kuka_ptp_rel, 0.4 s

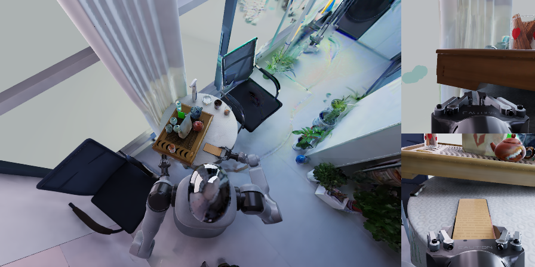R joints -76 57 25 96 10 4 -60, 339 -98 7, 30 86 -41, 94 -34 0, 74. L joints 110 -73 -29 -104 -14 -35 -17, 297 325 45, 98 18 -7, 18 -98 0, 11. Camera 20 33 1278, 35 1 -94, 5 -100 1

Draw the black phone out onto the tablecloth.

R: PTP_REL {A1 0.46, A2 -0.25, A3 0.07, A4 -0.91, A5 0.31, A6 0.48, A7 -0.51}
R: GRIP(95.5)
L: GRIP(11.0)
